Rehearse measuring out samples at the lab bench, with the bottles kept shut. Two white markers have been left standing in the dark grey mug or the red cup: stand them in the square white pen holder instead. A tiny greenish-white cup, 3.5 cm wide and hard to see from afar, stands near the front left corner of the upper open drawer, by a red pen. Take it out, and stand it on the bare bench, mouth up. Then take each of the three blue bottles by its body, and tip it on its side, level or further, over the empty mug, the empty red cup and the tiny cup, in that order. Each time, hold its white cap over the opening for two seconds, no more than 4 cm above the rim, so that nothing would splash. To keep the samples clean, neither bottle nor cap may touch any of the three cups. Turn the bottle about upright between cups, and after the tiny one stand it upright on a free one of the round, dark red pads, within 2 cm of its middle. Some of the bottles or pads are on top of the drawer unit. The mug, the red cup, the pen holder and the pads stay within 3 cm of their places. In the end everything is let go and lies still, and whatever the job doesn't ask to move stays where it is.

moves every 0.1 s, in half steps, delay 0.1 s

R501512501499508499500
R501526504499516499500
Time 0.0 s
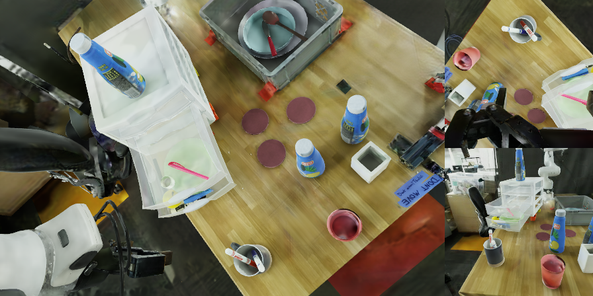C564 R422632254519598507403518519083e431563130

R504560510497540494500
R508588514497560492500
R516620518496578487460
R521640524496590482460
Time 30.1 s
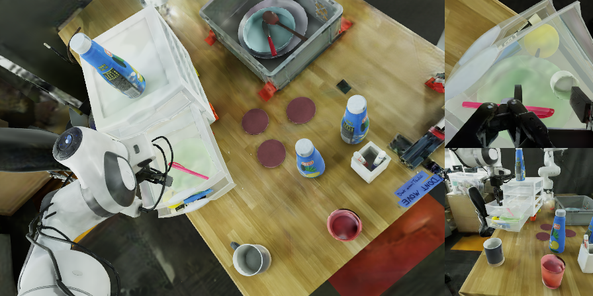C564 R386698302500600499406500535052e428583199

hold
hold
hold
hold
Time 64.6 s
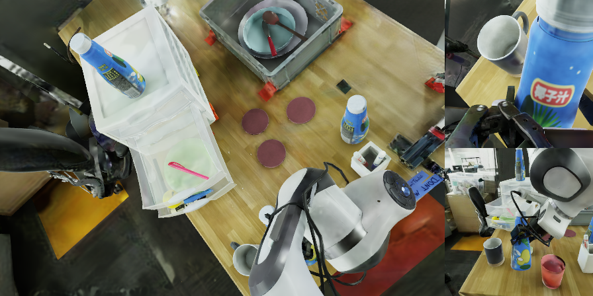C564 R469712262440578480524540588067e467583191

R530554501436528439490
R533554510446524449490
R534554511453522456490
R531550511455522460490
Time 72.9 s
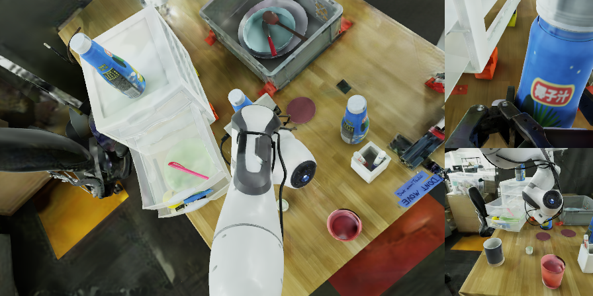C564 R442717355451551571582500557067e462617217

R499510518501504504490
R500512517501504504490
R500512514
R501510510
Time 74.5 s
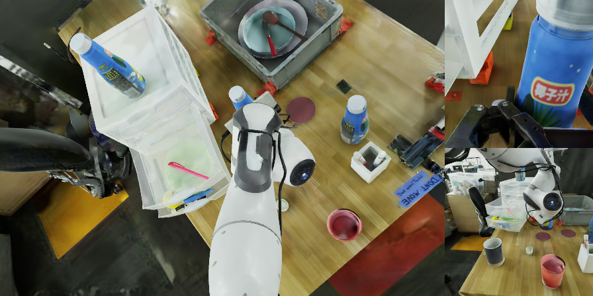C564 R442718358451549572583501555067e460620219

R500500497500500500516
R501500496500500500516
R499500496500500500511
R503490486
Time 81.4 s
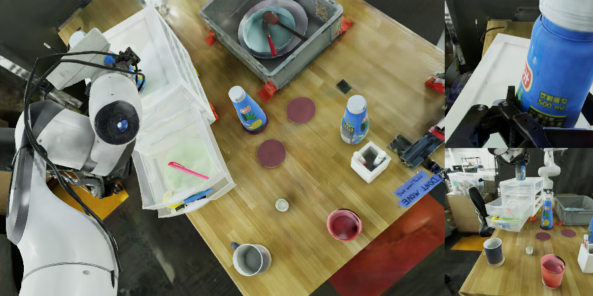C564 R377641365449549571581500558066e429592208

R534450443497472500490
R558462411497458500490
R586482374497440500490
R603494346499428501490
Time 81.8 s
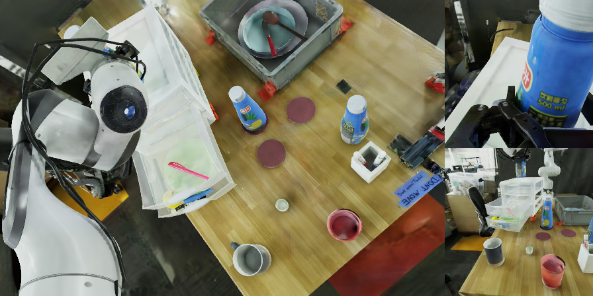C564 R383636359439550562572500570066e435588204

R603508323501422501490
R595514315503422503490
R578524312504422504490
R566528315504422504490
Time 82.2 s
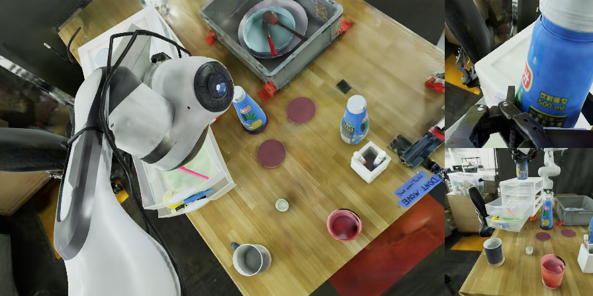C564 R402639338421551533540503591066e448583198

R561536320507422504490
R562542325506424503490
R565548330507424504490
R566552337506424506490
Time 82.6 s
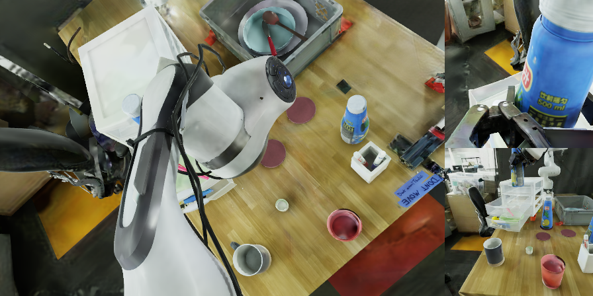C564 R414647312414551501504504600066e457583196

R568558344507422507490
R568560353506422508490
R566566363507420510490
R566570371507418510490
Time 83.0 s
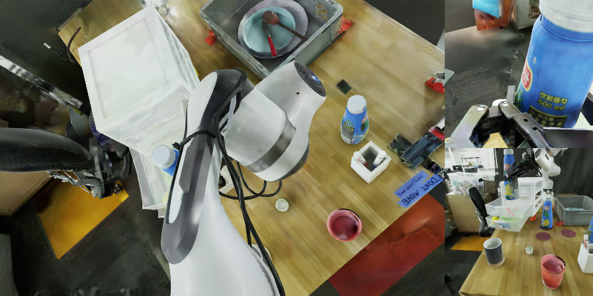C564 R424658291419551472471505596066e461587198

R564576380507416513490
R562582387506416514490
R549578405504422513490
R538572419504428513490
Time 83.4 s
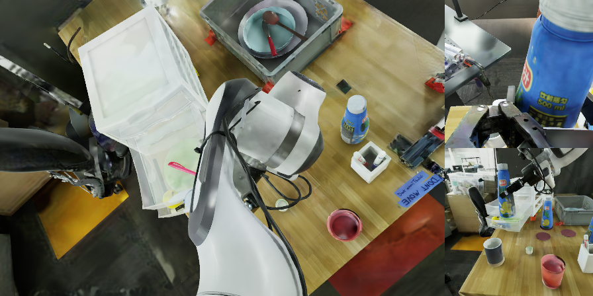C564 R436672272436551442436506577066e464594203

R523548443504444513490
R514528460504458513490
R504504479504472513490
R501488490504482513490
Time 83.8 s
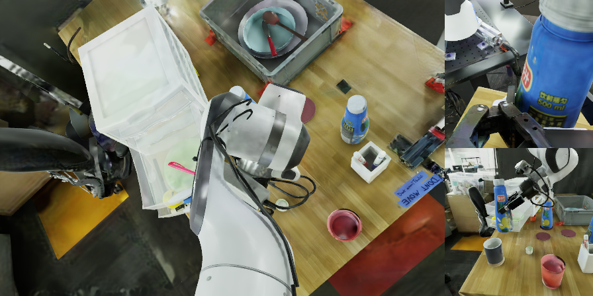C564 R441684262453550427418506557066e463599207

R499480496504490513490
R497478497504492513490
R494480497504492513490
R494482494504492513490
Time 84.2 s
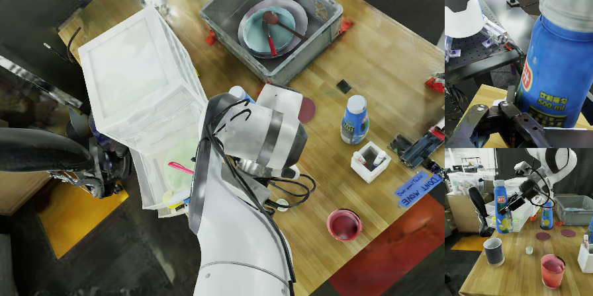C564 R441684262454549426416505555066e463600208

R493484496504494510490
R494488497503496506490
R496492499
R499494499
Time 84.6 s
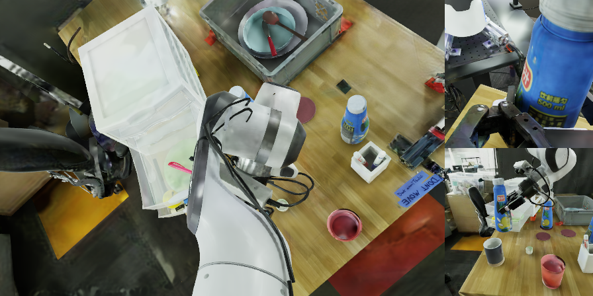C564 R441682262455549425415501552066e463600208

R500496497
R501498499
R501498499
R500498497
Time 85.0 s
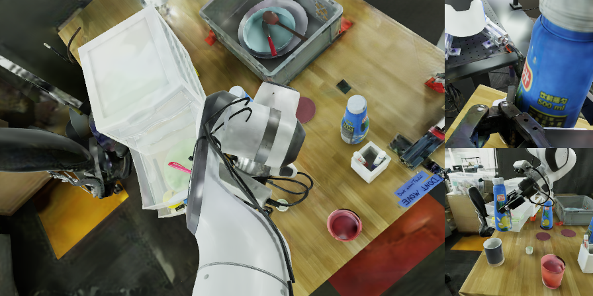C564 R441682262455549425415500552066e463599208

hold
hold
hold
hold
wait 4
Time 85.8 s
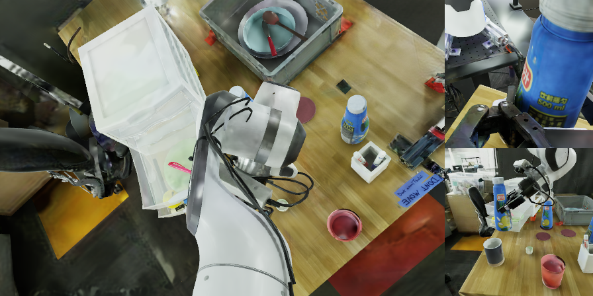C564 R441681262455549425415500552066e463599208

hold
hold
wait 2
R504508504507498493490
R507514507511496486490
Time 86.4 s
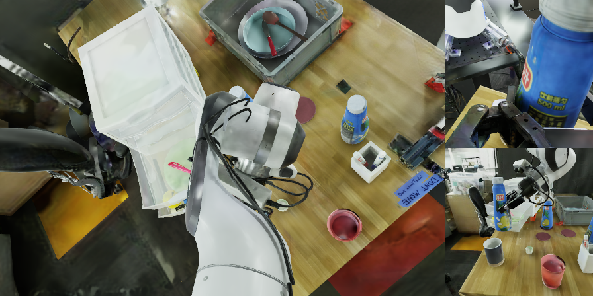C564 R441681262455549425415500552066e463598207

R517530511527486467490
R524542513540476449490
R527552516554466432490
R528554514562458421490
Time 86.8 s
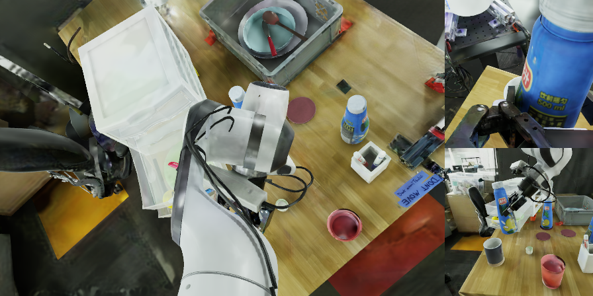C564 R445688265471568433412509547066e458591203

R531552508564456417490
R534550503564458417490
R538550499562460421490
R541550499559462424490
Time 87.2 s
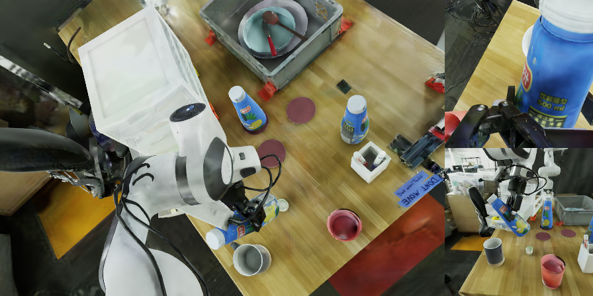C564 R448696269512588454412531536066e448580194

R542550500558464428490
R540548506558464431490
R530538510555466436490
R520530514552468442490
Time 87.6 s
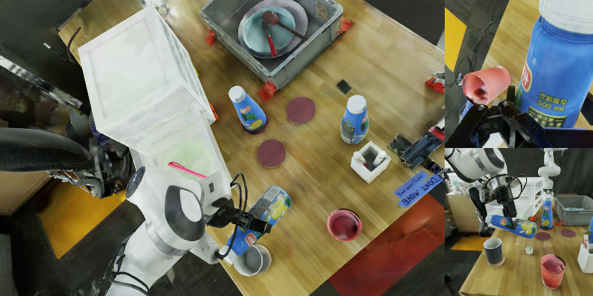C564 R455705269552584485423554533066e440574187

R508514520545472449490
R500504525542474455490
R494494531535478462490
R493490533531482466490
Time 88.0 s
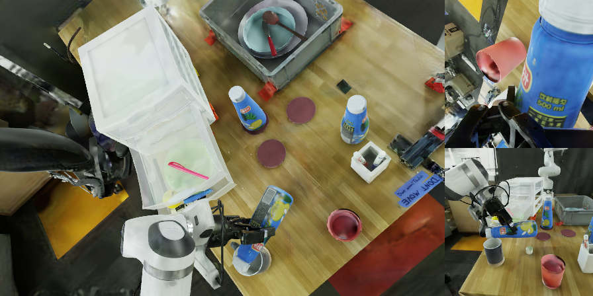C564 R457708269573568511434565537066e436573187

R492490531523486472490
R492492531517490477490
R493496530513492484490
R494498528508494489490
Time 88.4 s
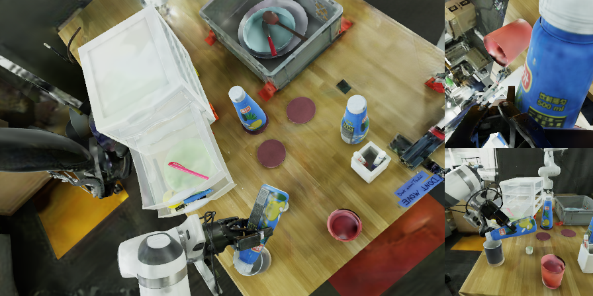C564 R457707269579557523439569540066e433574188

R496498527506496492490
R497498525503496494490
R494498525503496494490
R494498525503496494490
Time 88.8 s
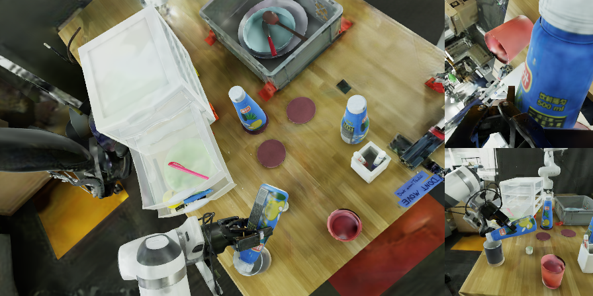C564 R457707270580555524440569541066e432574188

R493500524
R494502520
R497504514
R500504508
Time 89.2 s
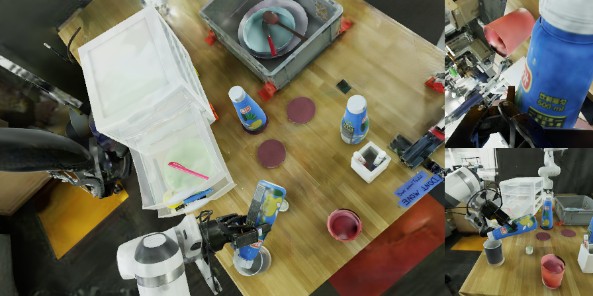C564 R456707272581553526441570540066e432575189

hold
hold
hold
R500498497
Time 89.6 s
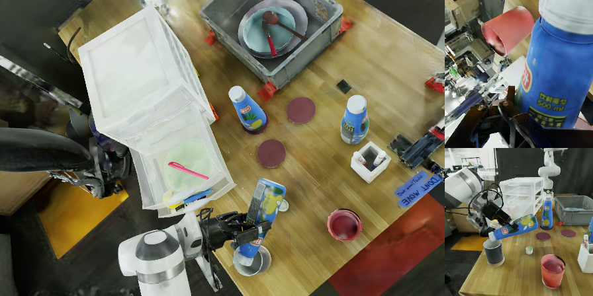C564 R456707273581553526441570541066e431576190

R500498497
R500498497
R500498497
R500498497
R500498497
R500498497
R500498497
R500498497
R500498497
R500498497
R500498497
R500498497
R500498497
R500498497
R500498497
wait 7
R497504500490500504490
R497508500482498507490
R500512497458496514490
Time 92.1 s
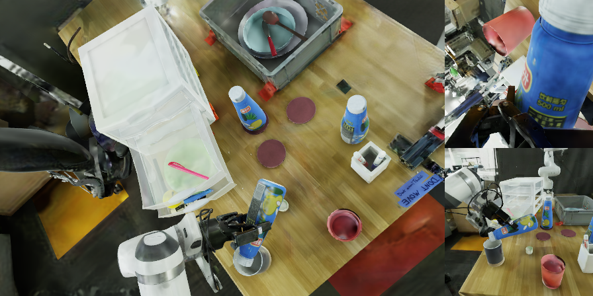C564 R456707273581553526441571539066e432575190

R506516497438494520490
R514512500424492525490
R521510501418490528490
R530508499408488533490
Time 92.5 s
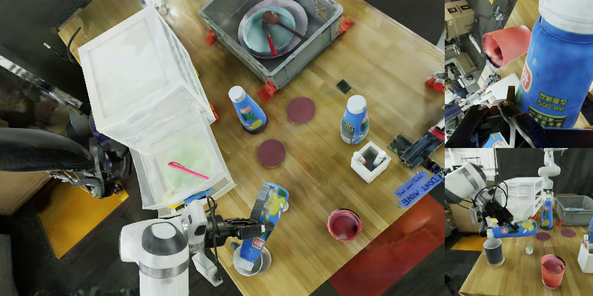C564 R458708270575565507434574513066e435575189

R534506494402486535490
R540502491395486537490
R541502490388486538490
R537504491385486541490
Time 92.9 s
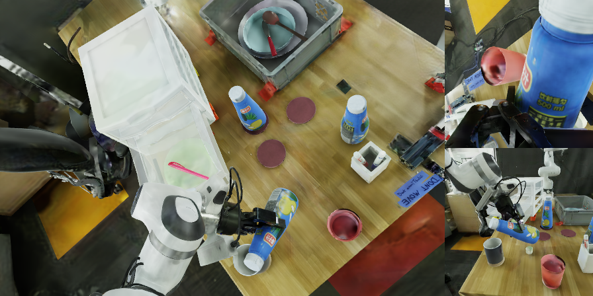C564 R465705266567572481425563479066e439576191

R534508494384488542490
R531510497388490541490
R530512501394492541490
R521522507417494541490
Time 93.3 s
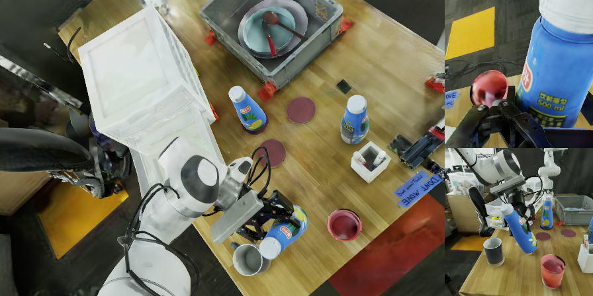C564 R474700262558559444421525444066e444587203

R514528511438496542490
R506538517468500561490
R500540520486502579490
R494542523500506599490
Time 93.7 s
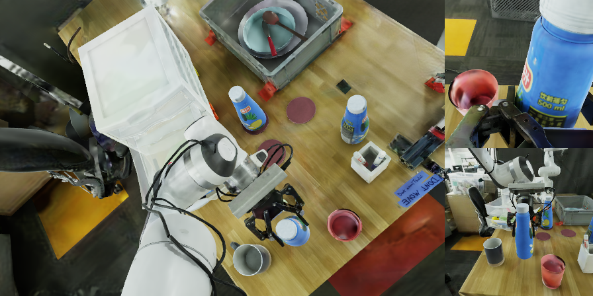C564 R476702262549555433421496439066e448596210

R496544527509506613490
R494542528513506620490
R493540527516506623490
R489538531517506622490
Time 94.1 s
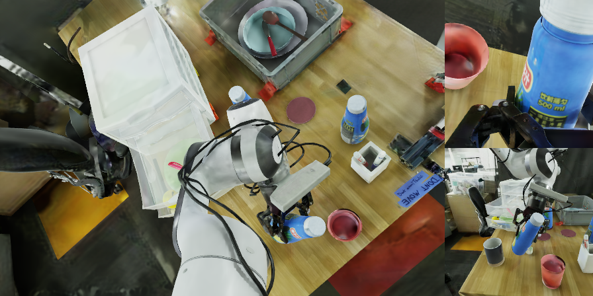C564 R476706264507574433436452440066e463598207

R484540535518506623490
R483538537517504616490
R482532535514504610490
R483524534510504595490
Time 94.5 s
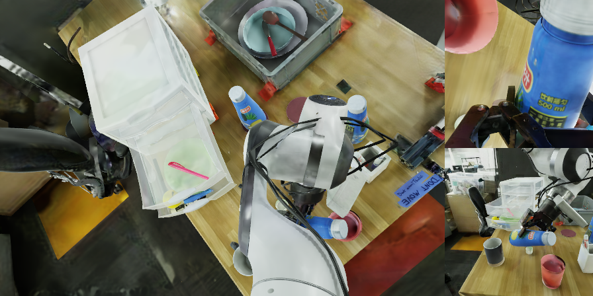C564 R476708265469573439464431437066e475604204

R483516534509504582490
R486512531509504568490
R487508530509504557490
R490508524509504545490
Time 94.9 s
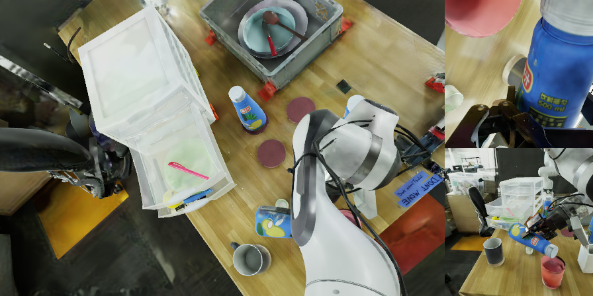C564 R475708267444558441490425435066e484618206

R493506521506504537490
R494508517504504527490
R494510514503504520490
R496512513503504514490
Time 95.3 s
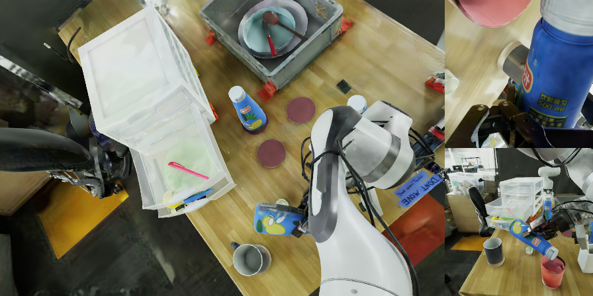C564 R474708268437552442500426433066e486625207

R496512510503504511490
R496512507501504510490
R497512506500502508490
R499510504
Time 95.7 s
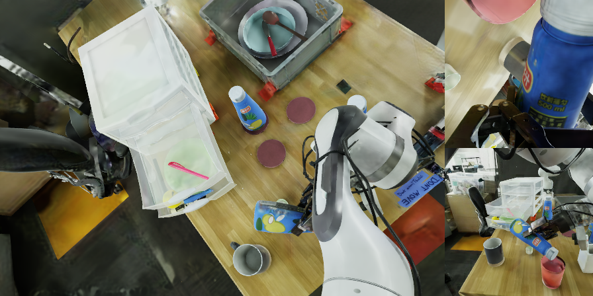C564 R474708269434550443502426432066e486628207

R500506503
R499502504
hold
R499496501
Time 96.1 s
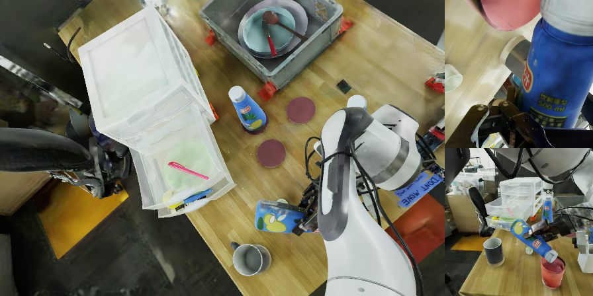C564 R474709269432548444504426433066e486631208

hold
hold
R503500494
R503500494
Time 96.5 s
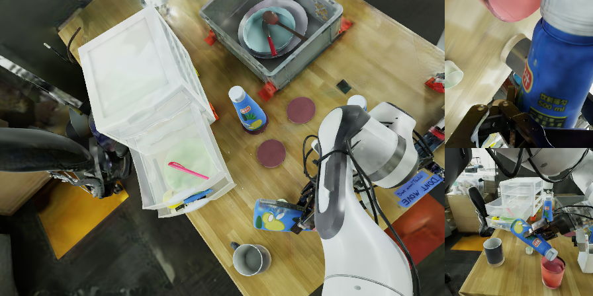C564 R473709270433548444504426432066e486631208

R503500494
R503500494
R503500494
R503500494
R503500494
R501498496
R500498497
R500498497
hold
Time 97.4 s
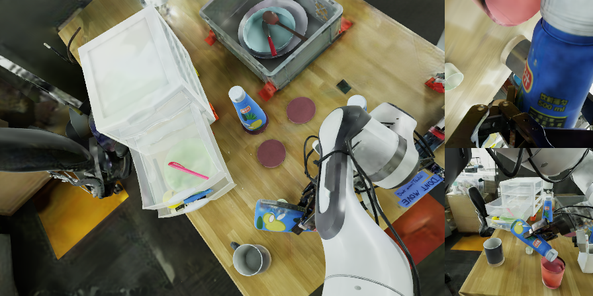C564 R474709270433548444504426433066e486631208

hold
hold
hold
hold
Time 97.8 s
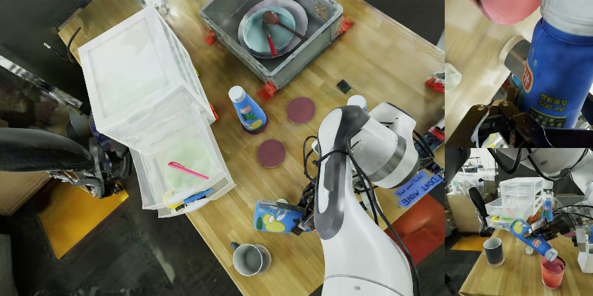C564 R474709269433548443504426433066e485630208

hold
R501504501500500492490
R501506499500500483490
R503508500500498466490
R503508497500496455490
R503500497499494434490
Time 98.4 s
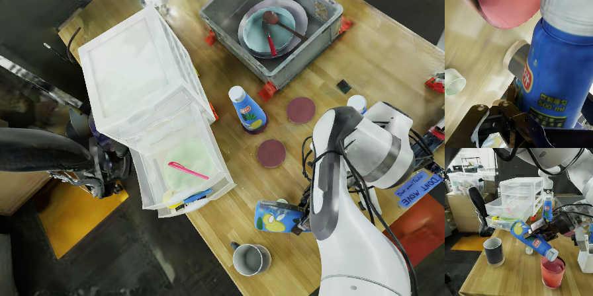C564 R474710270437553443498426433066e485626207

R503492494496490419490
R503476494496488400490
R504464496496486388490
R506460497497486381490
